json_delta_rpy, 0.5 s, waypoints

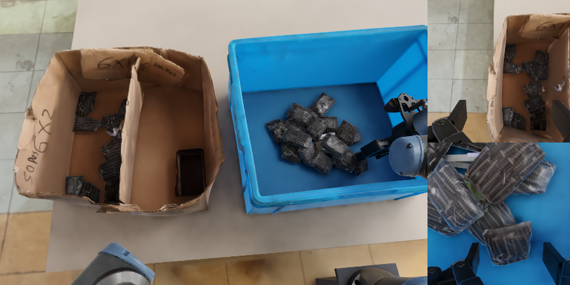R 359 -410 62, -4 29 -96, 15 -94 -29, 68. L 371 417 425, 48 2 -88, 0 -100 -2, 88. Camera 117 77 836, 38 -7 -92, -8 -100 4

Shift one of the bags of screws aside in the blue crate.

{"right": {"position": {"x": -0.4, "y": 7.0, "z": -22.8}, "rotation": {"roll": 0.1, "pitch": 0.1, "yaw": 0.0}}}
